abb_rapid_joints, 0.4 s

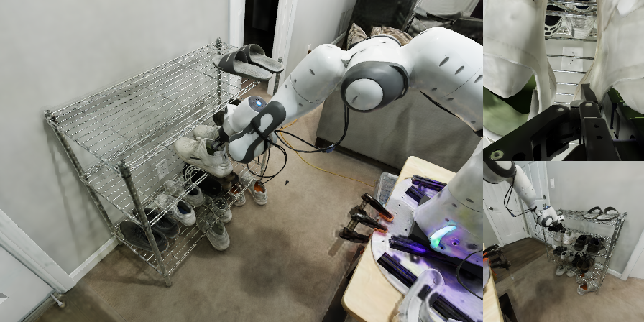R joints 12 68 -4 -85 18 187 -12, 790 69 -60, 56 0 -83, -9 99 -6, 11. Camera 220 673 661, 42 -58 -70, -79 -61 4
MoveAbsJ [11.9,67.9,-4.2,-84.7,18.3,186.8,-12.2], vmax, fine, tool0;
g_MoveTo 10.8;

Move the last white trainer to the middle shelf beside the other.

MoveAbsJ [12.1,67.4,-4.1,-85.4,18.4,187.2,-12.2], vmax, fine, tool0;
g_MoveTo 36.4;
